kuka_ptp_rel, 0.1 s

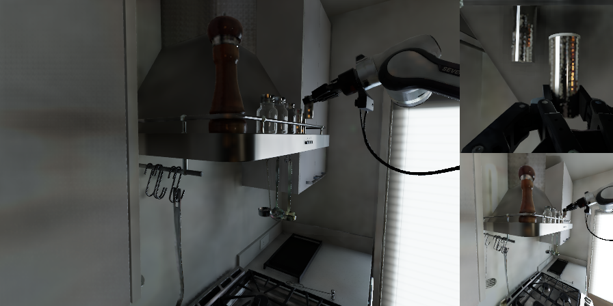R joints 19 -18 -11 -80 14 133 -18, 574 89 918, 88 34 -33, -36 93 -2, 31. Camera 11 718 796, 87 -48 -8, -48 -88 0

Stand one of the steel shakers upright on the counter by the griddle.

PTP_REL {A1 -0.16, A2 -1.98, A3 0.02, A4 -1.51, A5 -0.30, A6 -0.51, A7 -0.03}
GRIP(0.0)
